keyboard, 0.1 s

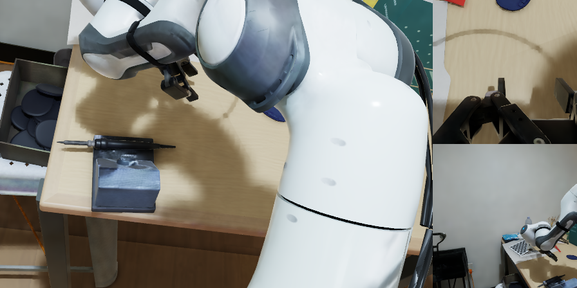R 172 813 660, 67 74 2, 3 -1 -100, 58. Camera 867, 22 82 53, 96 -26 0

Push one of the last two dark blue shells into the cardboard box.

> d9 w1
